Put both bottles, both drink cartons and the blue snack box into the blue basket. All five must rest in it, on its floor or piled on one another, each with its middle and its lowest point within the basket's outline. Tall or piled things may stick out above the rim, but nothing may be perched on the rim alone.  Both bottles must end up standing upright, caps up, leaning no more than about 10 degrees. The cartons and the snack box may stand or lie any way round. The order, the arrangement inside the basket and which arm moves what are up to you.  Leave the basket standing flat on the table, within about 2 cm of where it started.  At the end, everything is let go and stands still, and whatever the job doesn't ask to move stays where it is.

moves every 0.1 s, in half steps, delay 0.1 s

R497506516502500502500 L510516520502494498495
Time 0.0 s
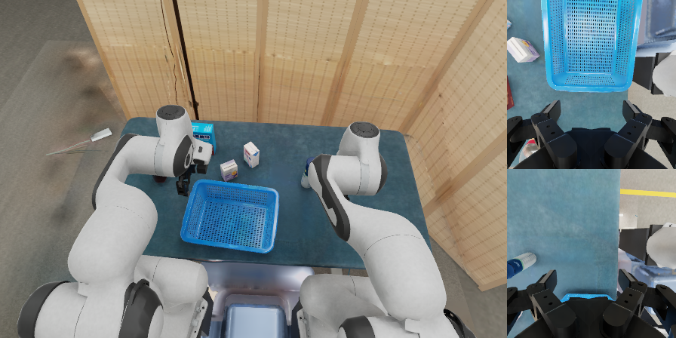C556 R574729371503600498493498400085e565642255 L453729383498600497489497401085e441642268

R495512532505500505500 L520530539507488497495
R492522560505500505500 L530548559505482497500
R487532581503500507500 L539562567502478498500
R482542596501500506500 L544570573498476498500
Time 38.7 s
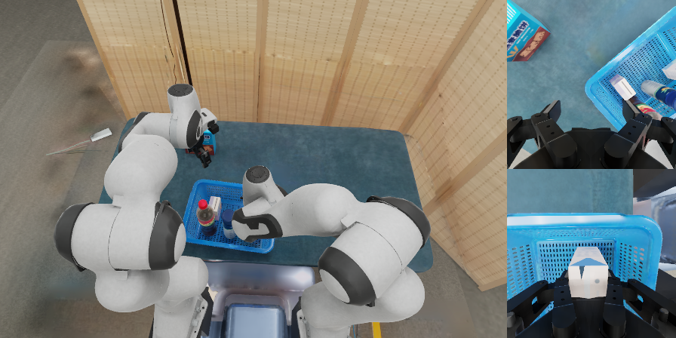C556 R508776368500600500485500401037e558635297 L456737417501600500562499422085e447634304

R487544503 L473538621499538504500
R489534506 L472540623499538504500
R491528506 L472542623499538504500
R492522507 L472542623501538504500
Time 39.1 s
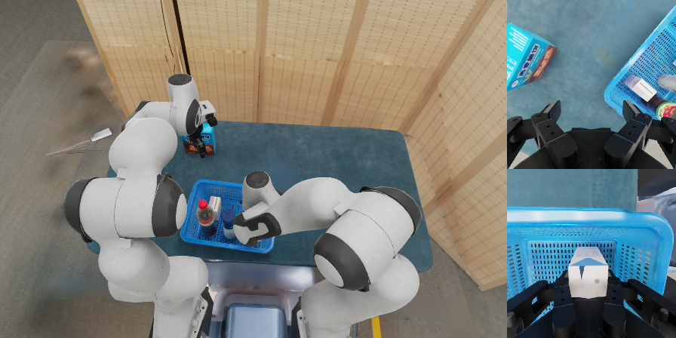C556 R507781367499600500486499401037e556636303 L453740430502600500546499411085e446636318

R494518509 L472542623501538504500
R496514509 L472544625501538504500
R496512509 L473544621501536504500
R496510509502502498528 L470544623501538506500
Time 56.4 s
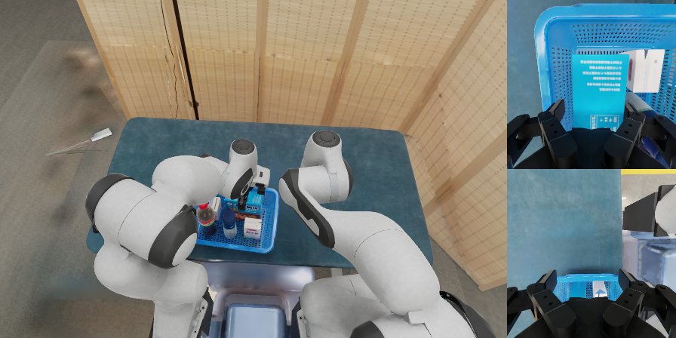C556 R550736372500600500486500401085e570641258 L499769390500600500486500401074e454635308

L497436495
L495392493
L496356491
L496330489500500498511
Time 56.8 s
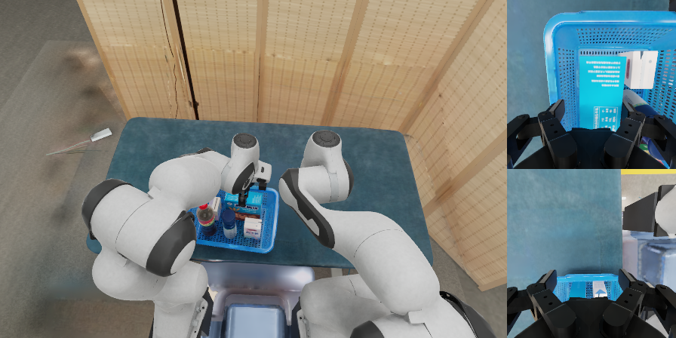C556 R550736372500600500486500401085e570641258 L499760391498600499487499401074e453635302

L497316487503502496511
L500366482501504494508
L503420478499506494500
L505470477497506493500
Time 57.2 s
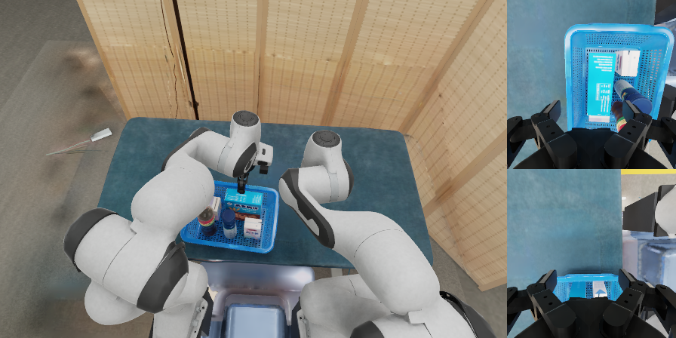C556 R550736372500600500486500401085e570641258 L498737392497600502488502401085e451635290

L505496477493506492500
L506502479493506492500
L506502481493506492500
L503500484497506493500
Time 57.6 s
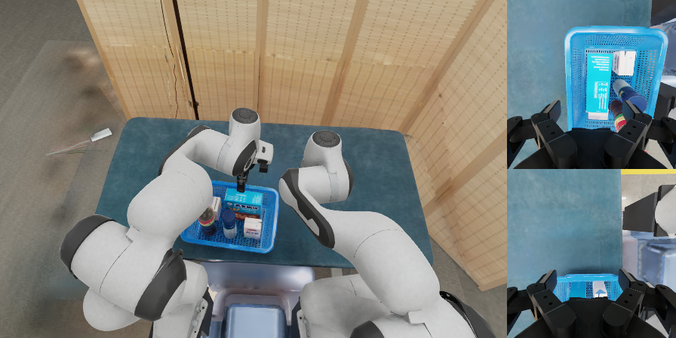C556 R550736372500600500486500401085e570641258 L498737391498600501487500401085e450636288

L502500488
L500498492
L499496496
L498494498
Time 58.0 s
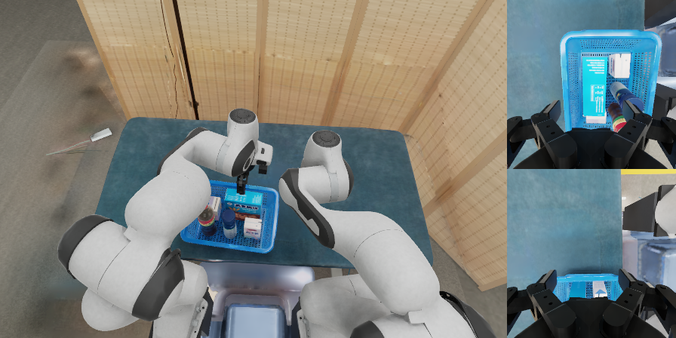C556 R550736372500600500486500401085e570641258 L499737389500600499485499401085e449636287

L498496500
hold
hold
hold
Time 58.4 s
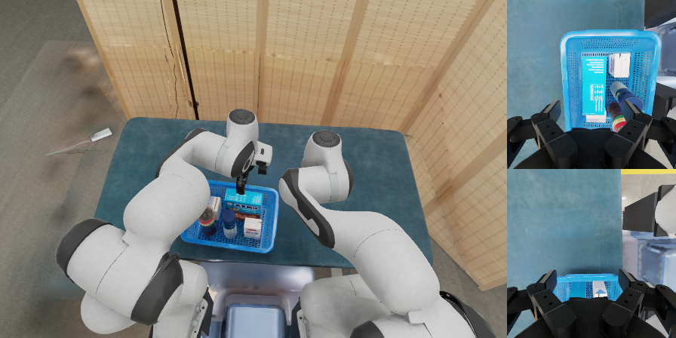C556 R550736372500600500486500401085e570641258 L498737389500600500485500401085e449636286

hold
hold
L501502504
L501502504
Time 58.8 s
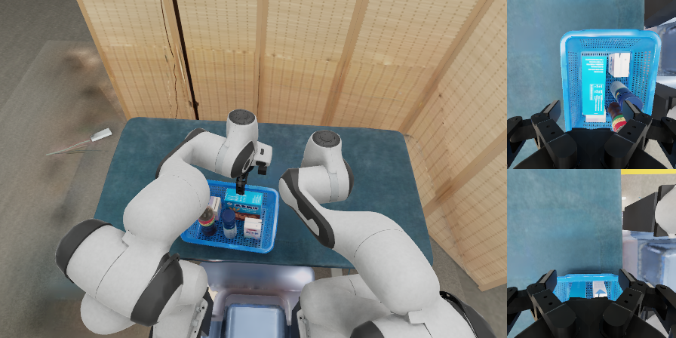C556 R550736372500600500486500401085e570641258 L498737389500600500485500401085e449636286

L501502504
L501502504
hold
hold
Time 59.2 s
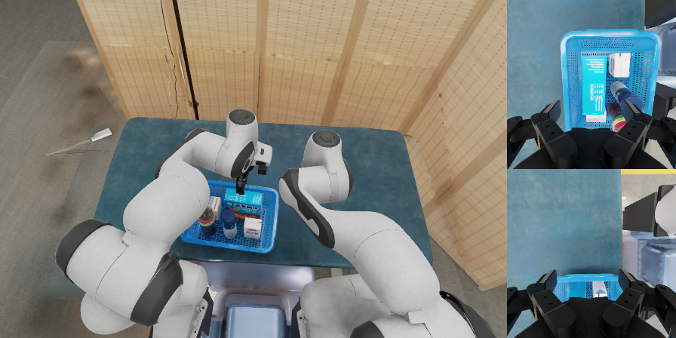C556 R550736372500600500486500401085e570641258 L498737389500600501485501401085e449636286

hold
hold
hold
hold
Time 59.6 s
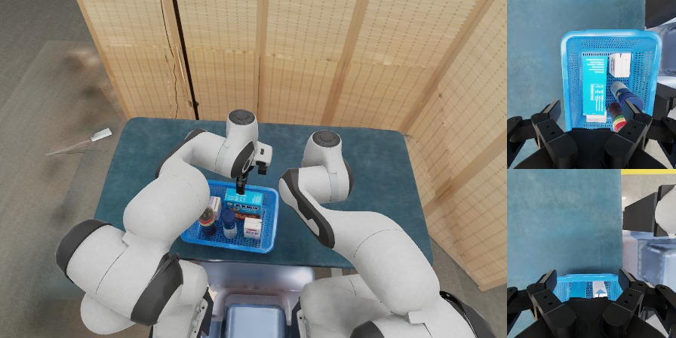C556 R550736372500600500486500401085e570641258 L498737389500600501485501401085e449636286

done
